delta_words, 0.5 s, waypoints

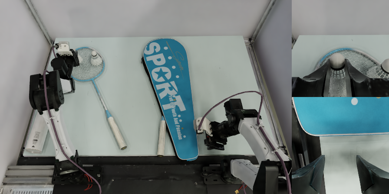R 240 901 315, -57 82 2, 4 0 100, 57. L -393 854 779, 0 -1 100, 100 -1 0, 22. Camera 947, -2 86 51, 100 2 0

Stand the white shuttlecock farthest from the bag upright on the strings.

R left 1 down 4 near 9 ccw 1 tipleft 1 close 1 L left 1 up 5 away 1 tipaway 1 close 11
